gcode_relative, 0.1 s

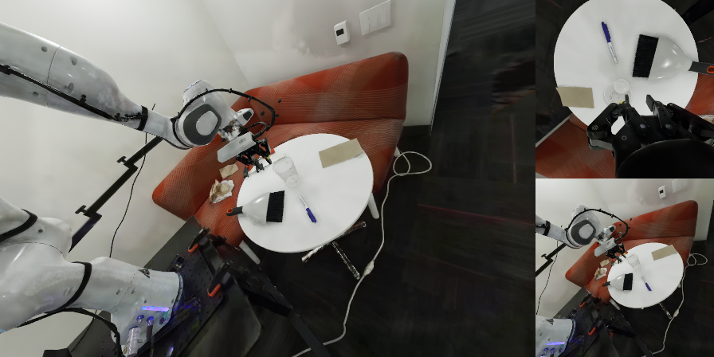R 556 17 163, 7 -7 -100, -71 70 -10, 44. Camera 367 -524 574, 22 73 -64, 63 -61 -48

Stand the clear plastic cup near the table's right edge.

G91 G1 X0.5 Y0.1 Z-1.0 A-0.1 B0.0 C0.3 S45.2
